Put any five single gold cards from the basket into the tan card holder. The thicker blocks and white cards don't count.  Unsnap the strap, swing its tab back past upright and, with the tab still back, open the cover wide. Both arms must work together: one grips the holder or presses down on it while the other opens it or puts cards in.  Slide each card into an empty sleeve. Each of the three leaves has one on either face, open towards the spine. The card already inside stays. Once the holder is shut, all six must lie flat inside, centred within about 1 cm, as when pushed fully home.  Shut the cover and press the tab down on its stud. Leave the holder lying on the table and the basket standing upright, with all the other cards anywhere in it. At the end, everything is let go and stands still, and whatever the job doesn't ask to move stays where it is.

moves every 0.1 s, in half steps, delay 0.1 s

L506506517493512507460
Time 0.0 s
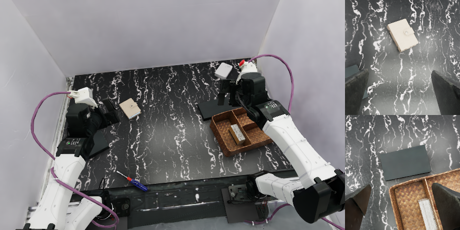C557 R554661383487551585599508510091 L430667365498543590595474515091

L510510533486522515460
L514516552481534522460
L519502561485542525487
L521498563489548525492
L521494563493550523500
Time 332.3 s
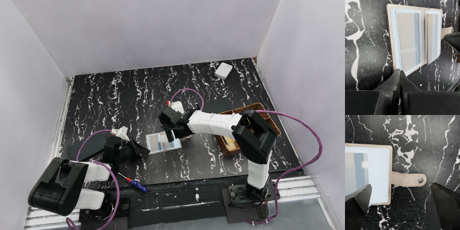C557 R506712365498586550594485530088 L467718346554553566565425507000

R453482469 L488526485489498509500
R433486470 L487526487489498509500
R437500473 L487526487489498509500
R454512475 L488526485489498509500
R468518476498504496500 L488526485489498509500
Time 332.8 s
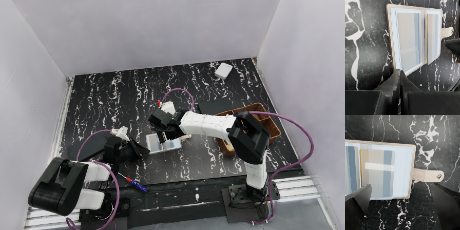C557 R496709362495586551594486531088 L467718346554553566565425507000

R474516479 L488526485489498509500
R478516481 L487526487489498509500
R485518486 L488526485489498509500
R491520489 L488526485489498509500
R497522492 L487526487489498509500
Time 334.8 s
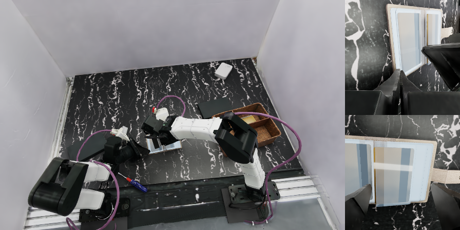C557 R491715359498586551594485529088 L467718346554553566565425507000

L488526485489498509500
L488526485489498509500
R506498501 L488526485489498509500
R512498503 L488526485489498509500
R518498504 L488526485489498509500
R524496505 L488526485489498509500
R519490506 L488526485489498509500
R517484510 L488526485489498509500
R521484508 L488526485489498509500
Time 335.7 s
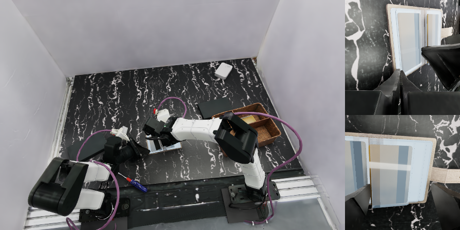C557 R493717358498586551594484529088 L467718346554553566566425507000

R521484508 L488526485489498509500
R521484508 L488526485489498509500
R519484508 L488526485489498509500
R519484508 L488526485489498509500
R519484508 L488526485489498509500
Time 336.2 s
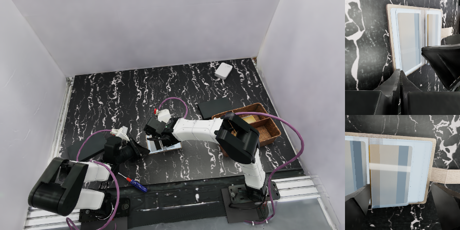C557 R493717358497586552594485530088 L467718346554553566566425507000

R517484506 L488526485489498509500
R512484503 L488526485489498509500
R506488499 L487526487489498509500
R500494496 L488526485489498509500
R498498496 L488526485489498509500
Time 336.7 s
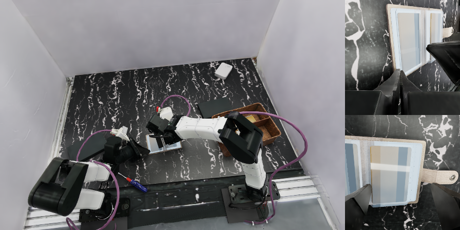C557 R496715360497586552594485530088 L467718346554553566566425507000

R498502496 L488526485489498509500
R496502496 L488526485489498509500
R496502498 L488526485489498509500
R494502497 L488526485489498509500
R494502499 L488526485489498509500
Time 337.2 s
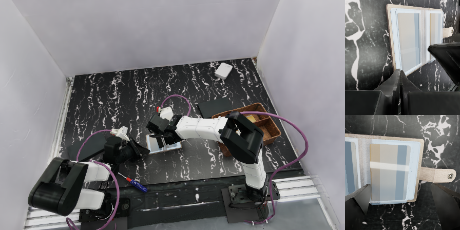C557 R496715359498586551594484530088 L467718346554553566566425507000

R494500499 L488526485489498509500
R496500500 L488526485489498509500
R496500500 L488526485489498509500
R496500502 L488526485489498509500
R492486499 L488526485489498509500
R488472499 L488526485489498509500
R490444499 L488526485489498509500
R490418503 L488526485489498509500
R519422510493490493500 L488526485489498509500
R550434518486478484500 L488526485489498509500
R578454521479466475500 L488526485489498509500
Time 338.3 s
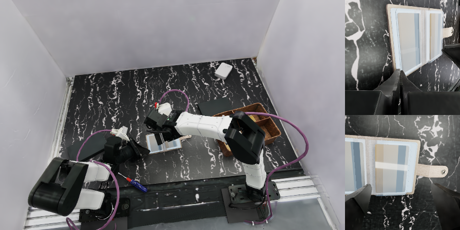C557 R496706360498586550593484532088 L467718346554553566566425507000

R592466524473460471500 L488526485489498509500
R589470518471452473500 L488526485489498509500
R583468511471448475500 L488526485489498509500
R578464507470444481500 L488526485489498509500
R578462507470442485500 L488526485489498509500
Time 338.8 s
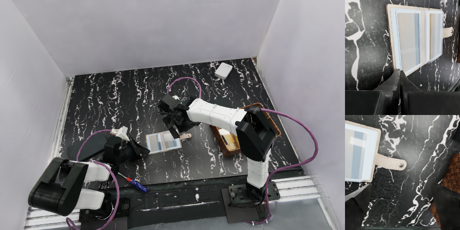C557 R513702365504593536583477551088 L467718346554553566566425507000

R576464506471440489500 L488526485489498509500
R576468504471440493500 L488526485489498509500
R572470502470438497500 L488526485489498509500
R571476496470438499500 L488526485489498509500
R569482492470436503500 L488526485489498509500
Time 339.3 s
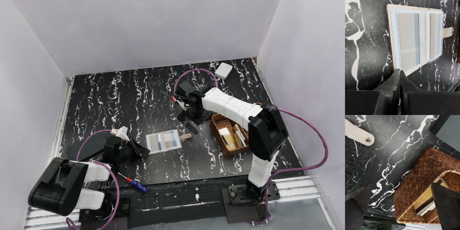C557 R530696368501598520561484578088 L467718346554553566566425507000

R568486487471436507500 L488526485489498509500
R564490483471434511500 L488526485489498509500
R563494479472434513500 L488526485489498509500
R557500474474434517500 L488526485489498509500
R551504471475434521500 L488526485489498509500
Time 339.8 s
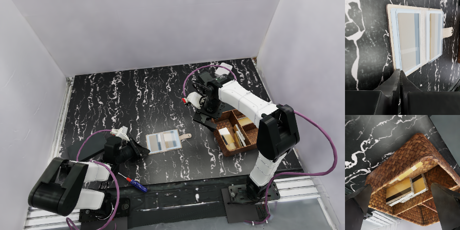C557 R544693369493600506534497594088 L467718346554553566566425507000

R546506469479436528500 L488526485489498509500
R540506470481436530500 L488526485489498509500
R532508469486438535500 L488526485489498509500
R523508470488440535500 L488526485489498509500
R509508471491452531500 L488526485489498509500
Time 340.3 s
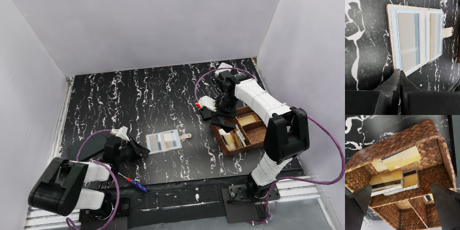C557 R554694367481598495507506600088 L467718346554553566566425507000

R503506474495458532500 L488526485489498509500
R497506473495462532500 L488526485489498509500
R499506472496464532500 L488526485489498509500
R497504475495472526500 L488526485489498509500
R495504475497472528500 L488526485489498509500
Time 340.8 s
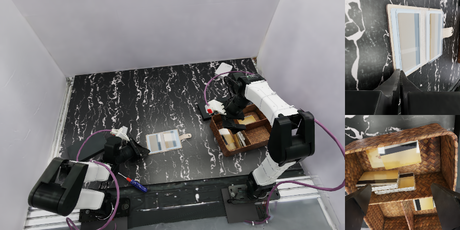C557 R559695366468594491484504599088 L467718346553553566566425507000

R495506475499472530500 L488526485489498509500
R499508474500470534500 L488526485489498509500
R495504475499476528500 L488526485489498509500
R484500478498482522500 L488526485489498509500
R478498481496488516500 L488526485489498509500
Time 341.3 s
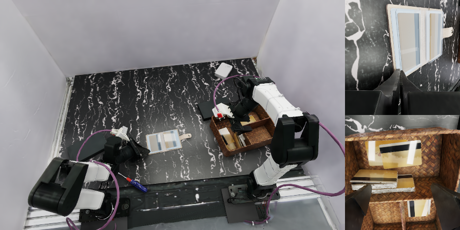C557 R561696365460591490473499596088 L467718346553553566566425507000

R480500480493492513500 L488526485489498509500
R482500480491496513500 L488526485489498509500
R482502480491496511500 L488526485489498509500
R484502480491498509500 L488526485489498509500
R490502485493500507500 L488526485489498509500
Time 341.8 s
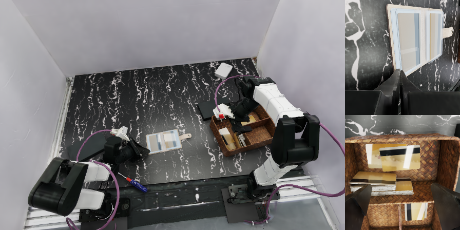C557 R560696364456589488469498595088 L467718346553553566566425507000

R495502491496500504500 L488526485489498509500
R496500498 L488526485489498509500
R500500500 L488526485489498509500
L488526485489498509500
L488526485489498509500
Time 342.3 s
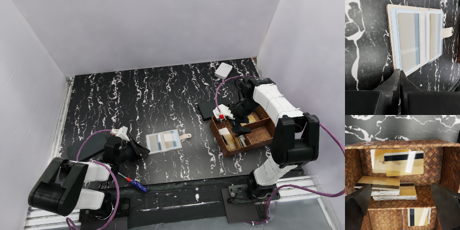C557 R559696362454588486469499595088 L467718346553553566566425507000

L488526485489498509500
R487524505500494500464 L488526485489498509500
R473548505500488500464 L488526485489498509500
R475570507500488500473 L488526485489498509500
R483580512502492500500 L488526485489498509500
R494564519 L488526485489498509500
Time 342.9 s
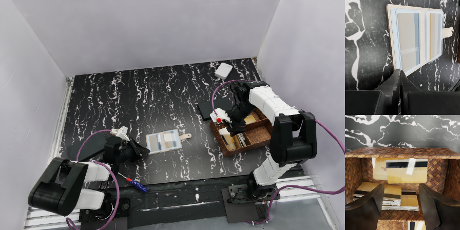C557 R556701360455587481465502594052 L467718346553553566566425507000

R497552524508500501500 L488526485489498509500
R497542526510500501500 L488526485489498509500
R498542522508500501500 L488526485489498509500
R500542518 L488526485489498509500
R500532518 L488526485489498509500
